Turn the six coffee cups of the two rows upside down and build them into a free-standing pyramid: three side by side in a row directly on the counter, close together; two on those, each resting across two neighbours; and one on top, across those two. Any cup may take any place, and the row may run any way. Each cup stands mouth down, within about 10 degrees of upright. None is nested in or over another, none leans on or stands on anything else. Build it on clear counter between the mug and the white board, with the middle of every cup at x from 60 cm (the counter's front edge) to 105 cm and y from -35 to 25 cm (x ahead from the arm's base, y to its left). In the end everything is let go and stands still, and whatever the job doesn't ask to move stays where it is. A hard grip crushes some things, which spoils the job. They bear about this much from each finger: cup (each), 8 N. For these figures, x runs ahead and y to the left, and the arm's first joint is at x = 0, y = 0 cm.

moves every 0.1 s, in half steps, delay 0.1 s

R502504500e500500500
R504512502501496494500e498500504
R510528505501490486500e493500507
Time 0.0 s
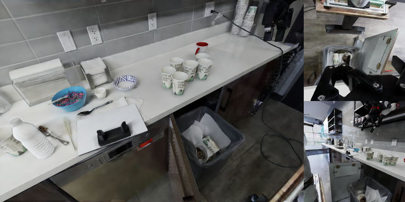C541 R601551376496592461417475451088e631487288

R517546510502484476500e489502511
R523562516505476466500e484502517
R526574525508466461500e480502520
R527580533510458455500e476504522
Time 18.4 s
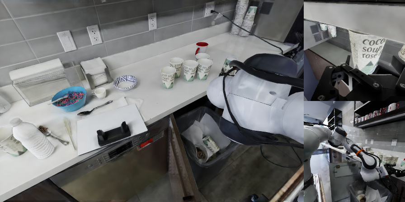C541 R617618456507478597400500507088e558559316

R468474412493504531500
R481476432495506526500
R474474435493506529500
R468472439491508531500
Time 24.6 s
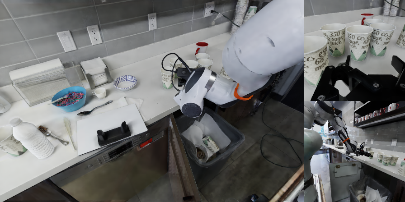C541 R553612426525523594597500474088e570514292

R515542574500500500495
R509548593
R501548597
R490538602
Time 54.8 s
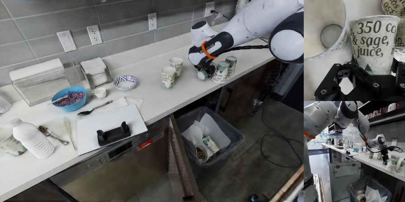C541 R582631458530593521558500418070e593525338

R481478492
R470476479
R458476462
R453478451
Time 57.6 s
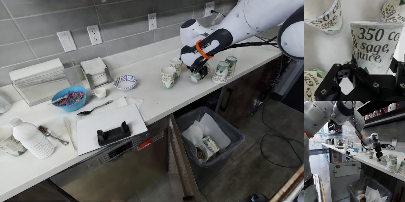C541 R567626447531593521558499418070e590520331

R497500508
R497498508
R497498508
R497498506
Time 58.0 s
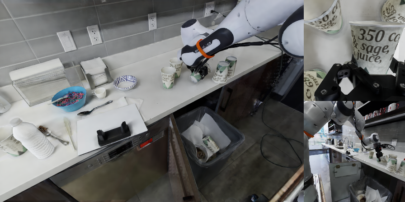C541 R567626447531593521558499418070e590520331

R498500504
R498502504
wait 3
R500504502
R500504502
R500504502
hold
hold
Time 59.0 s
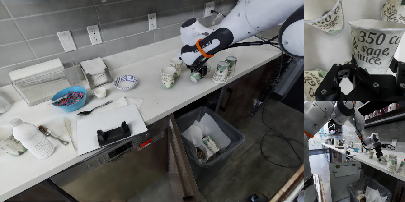C541 R567625448530593521558500418070e590520332

hold
hold
hold
hold
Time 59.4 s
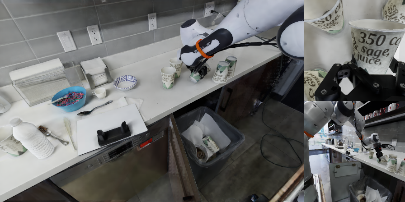C541 R567626448531593521558500418070e590520332

hold
R504494498509496489500
R506488497518490478500
R505486492525488468500
R501488486529484467500
R500490482531482467500
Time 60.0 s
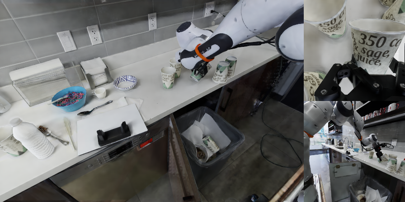C541 R568623449541586530561499421070e587520329

R504490482531480469500
R508490481531478471500
R510490481531476473500
R510490479531474475500
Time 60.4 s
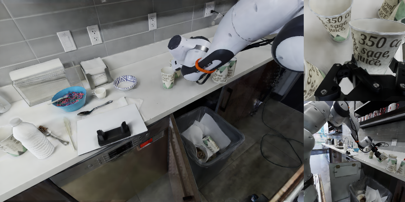C541 R568620449552571547568499427070e580520322

R511492475531472475500
R511494473530470479500
R509498471528470481500
R509500469526468482500
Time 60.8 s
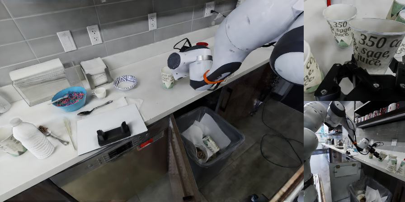C541 R569617448554553566577499437070e575520315

R511502467526466484500
R511506465523462488500e468504439
R512510463523460490500e466510438
R514516463519462494500
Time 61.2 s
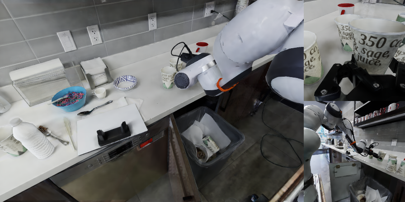C541 R568616447545535582588499452070e569522307

R516520463514464497500
R513524467508468499500
R513526469506472499500
R515528473504476500500
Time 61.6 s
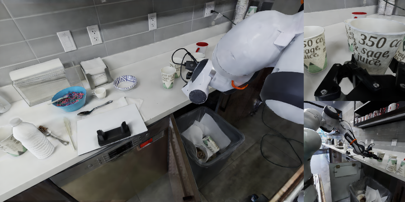C541 R568617445528523593596499471070e564525301

R514530475502478502500
R516530477500486502500
R518530478498494502500
R518522478
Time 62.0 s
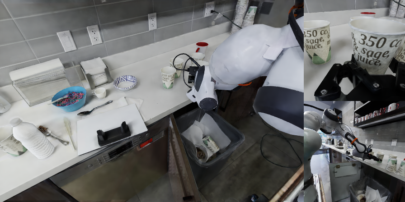C541 R568620444517521596598499483070e562528300

R516522477
R514524479
R514522479
R516524481
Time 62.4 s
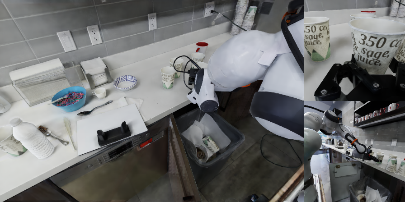C541 R568622444516520597599499483070e561530300

R516526483
R516522483
R515520485
R517518486
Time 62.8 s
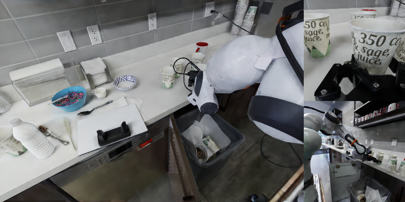C541 R568624443516520597599499484070e560532300

R517514488496502504500
R517512488496504504500
R515512487496504504500
R515512487496504502500
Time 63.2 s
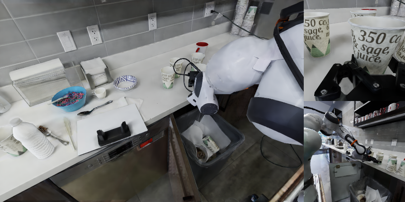C541 R568625443516520597599499484070e560532300

R515512487496504502500
R517510490496504502500
R517508490
R513506491
R507502495
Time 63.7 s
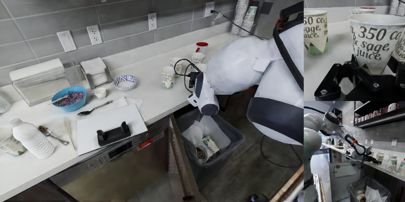C541 R569626442517521596599499483070e560532300

R502500496
hold
hold
hold
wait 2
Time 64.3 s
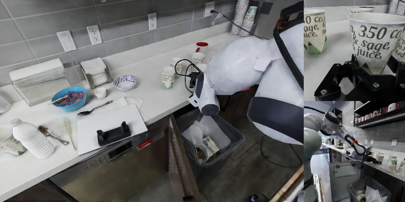C541 R570627442517521596598499483070e560532300

hold
hold
hold
hold
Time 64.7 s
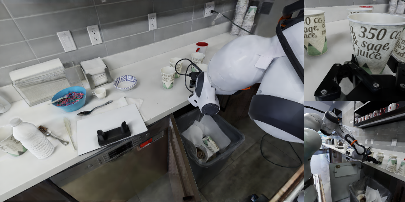C541 R570626441517522596598500482070e560531300

hold
R500500500500498498517
R500500500500498500517
R500500500500500500515
R498500500500498500506
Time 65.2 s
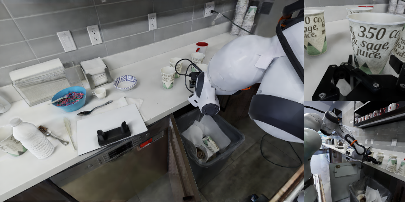C541 R570627441518522596598500482085e560531300

hold
hold
hold
hold
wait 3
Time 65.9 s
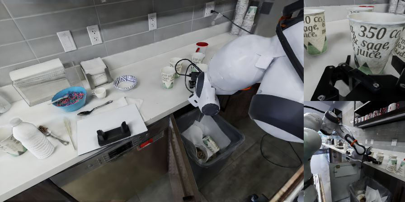C541 R570627441517522596598500482088e560531300

R499488506
R499478510498500502500
R499474512
R501472514
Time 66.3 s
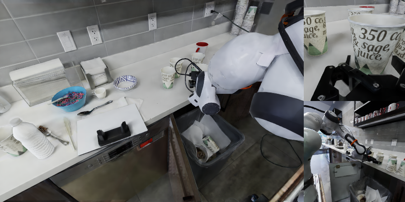C541 R570625442517522596599500483088e561530300

R499478512
R499484510
R497490508
R495494506
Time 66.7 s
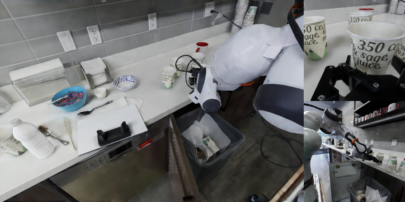C541 R570622443517523596598501482088e562528301

R495496506498500496487
R495496506498500496487
R495496506500500498489
R495496506
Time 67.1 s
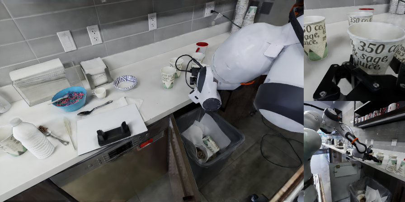C541 R570622443517523596598500483075e562528301

R496500504
hold
hold
hold
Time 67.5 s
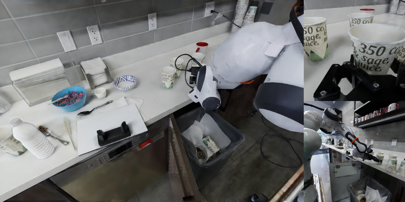C541 R570622444517523596599500483074e562528301

hold
hold
hold
R500480500
R500456500
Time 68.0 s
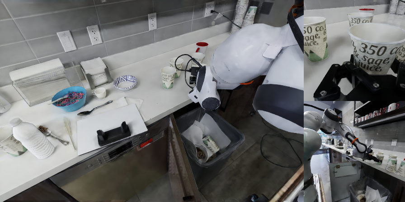C541 R570622444517523596598500482074e562528301

R500458498
R500468496
R501484492
R501492490
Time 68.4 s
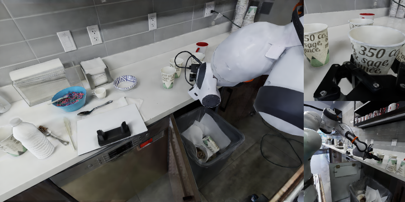C541 R569617445517522596599499483074e562528299

R503494490
R503494490
R503494490
R505494490
R505498490
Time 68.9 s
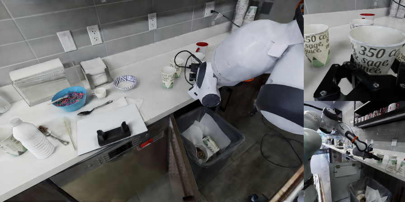C541 R569617445517522596599500483074e562527299

R505500492
R502502496
hold
hold
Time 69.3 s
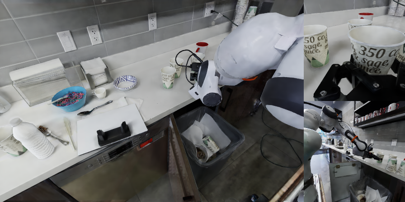C541 R570616443517523596598500482074e564525299

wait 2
R498498504
R500498504
R500498504
R500498504
R500498504
hold
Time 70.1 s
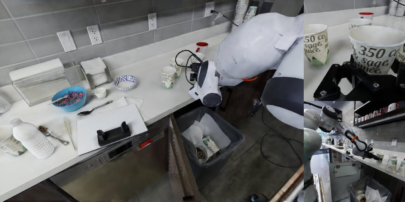C541 R570616443517523596598500482074e564525299

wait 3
R498492500
R498484498
R498472496500498496500
R499460492503498494500
R506460478511490487500
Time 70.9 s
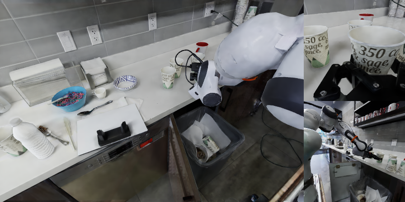C541 R570615444517522596598499483074e564524298

R515464465522484480500
R522470456529480475500
R525472450535478475500
R520470456537478475500
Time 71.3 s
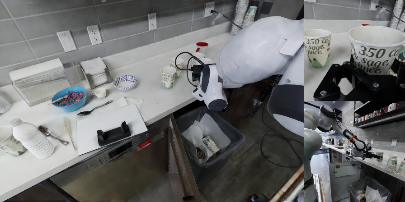C541 R571610441511510599599489490074e562525294

R518470462539478474500
R513472471541478474500
R510476477543478476500
R505484486530490437500e453594463
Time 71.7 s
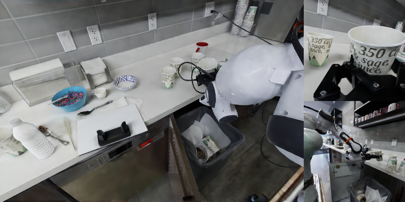C541 R574606435502490600597477496074e558530287

R503492494520504399500e458594460
R500490498515518369500
R498484500514526357500
R500482502513530351500
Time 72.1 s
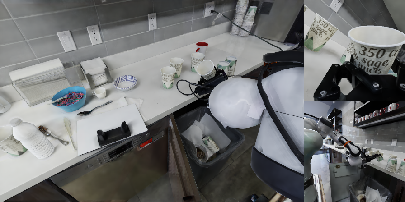C541 R574606434494482598574433492074e553541283

R500484504513532349500
R497484506513532347500
R497486508513532347500e484606454
R495486508513532347500e488600461
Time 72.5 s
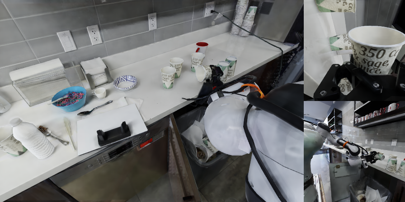C541 R575606433495482598504402482074e550552276

R495486508513532347500
R495486508513534347500
R493484507513532347500e498576476
R489484507513532345500e500566480
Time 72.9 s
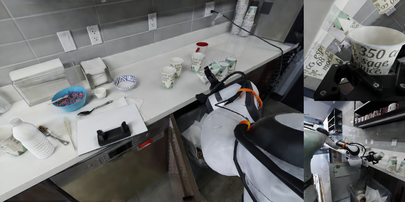C541 R575606433495482598430430484074e549563272

R491486507513532345500
R512498521511526391500
R523508534508516435500e498520538
R523508532507508471500e497492548
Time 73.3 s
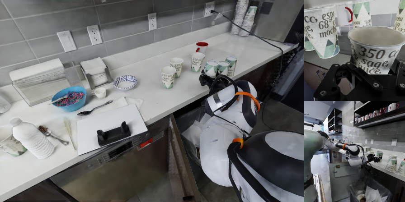C541 R576606434494481598401491492074e549570271

R523520534505506486500
R519526532502504496500
R511528527e499462556
R508524523e499456552
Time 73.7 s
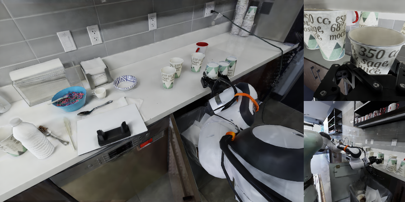C541 R580611437493480598400501493074e548572276

R504518519
R505512515502506502500
R503508512502506502500
R503508510502506502500e502456536
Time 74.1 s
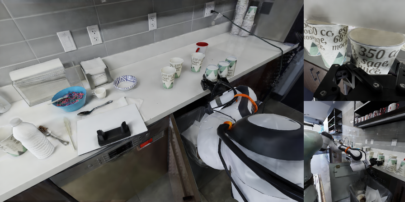C541 R580615438492480598400501492074e548570280

R503502510502506502500e503454534
R505502511502508502500
R507500513502508504500
R505498511502508504500
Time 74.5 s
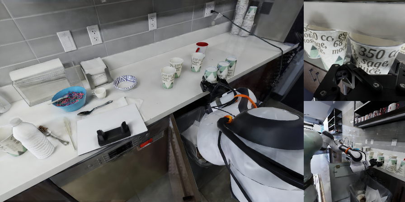C541 R580618438492480598400502492074e548569282

R505496511502508502500
R505496509502508502500
R505496509502506502500
R505496509502506502500
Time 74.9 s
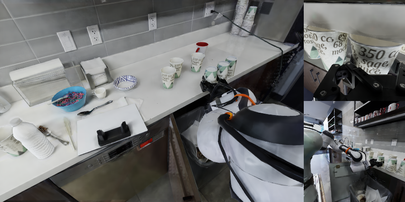C541 R580618439492480598400501492074e548567283

R505496509502506502500
R505496509502506502500
R505496507
R504496504
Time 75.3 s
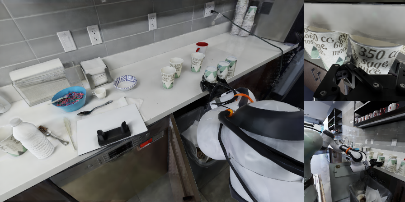C541 R580618439494480598400501494074e549566284

R502496500
hold
hold
hold
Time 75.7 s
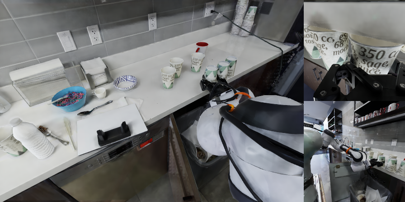C541 R581617440496479598400500496074e549565286

hold
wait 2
R500498498500500500514
R500498498500500500514
R500500498500500500511
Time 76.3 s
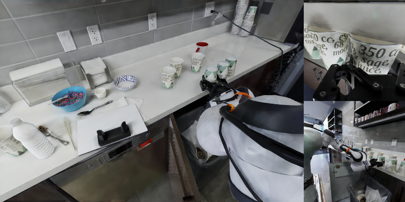C541 R581618440496479598400500496081e549565286

hold
hold
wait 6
R502498484
R503498470
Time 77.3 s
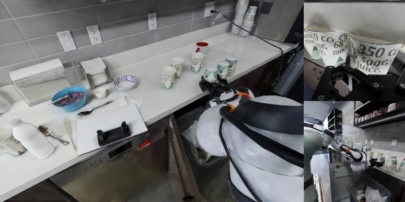C541 R581617440496479598400500496088e549565285

R500496444
R495494423
R476488413499498506500
R460482412499496512500
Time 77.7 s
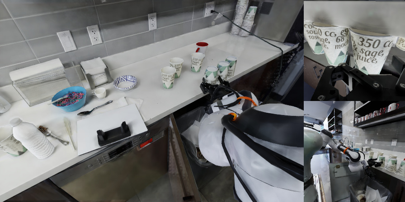C541 R580617433495479598400500495088e548564278

R459480428499498514500
R449476447492498523500
R439474464485500531500
R442474478483502532500
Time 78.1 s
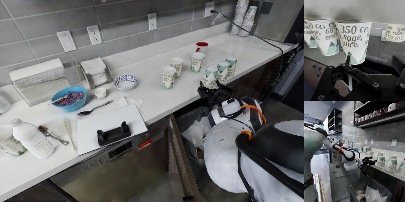C541 R572615422493478597401495491088e550560267

R437470486478504538500
R431468491474504540500
R434474496474504536500
R424472501472504537500
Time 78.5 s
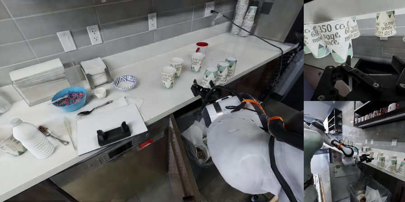C541 R562611419495485599403479492088e552548264

R417472506472504537500
R421474508475504532500
R416472512473506533500
R414470514472506535500
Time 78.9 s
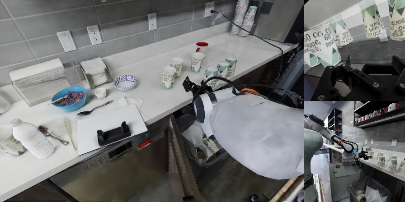C541 R551608418498495600408462496088e556537264

R420472514475506532500e524444526
R418472518472508535500e523448532
R413472522472508539500
R417476524469510545500
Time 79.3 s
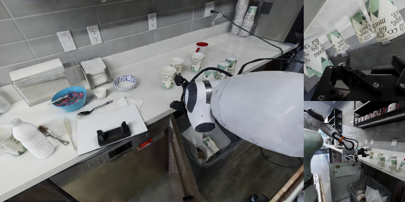C541 R539605418501507600415447504088e559529267

R425478527467512547500
R453482528476516578500
R473484526485522609500e525454553
R486492519493526634500
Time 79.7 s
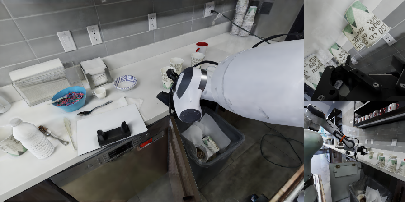C541 R530602419504518598435426516088e561524271

R491500513498530646500
R489502511499530651500
R489498511501532653500
R489492513503532653500e530460545
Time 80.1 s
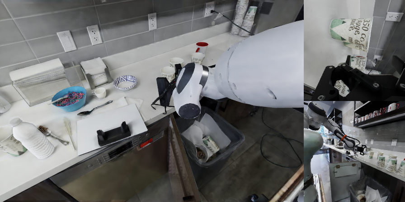C541 R530603420504522597501402522088e564521274

R488488515505534653500e534456548
R488484515505532655500
R488482515505532655500
R488480515505532655500
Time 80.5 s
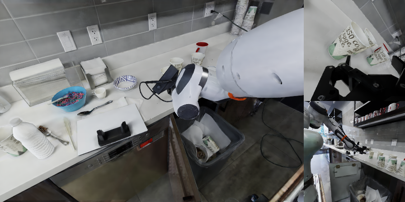C541 R530604419505523597571430513088e566518277

R490480515507532655500
R480502518505522611500
R470524523503510569500e496508544
R461538528503504534500e482526544
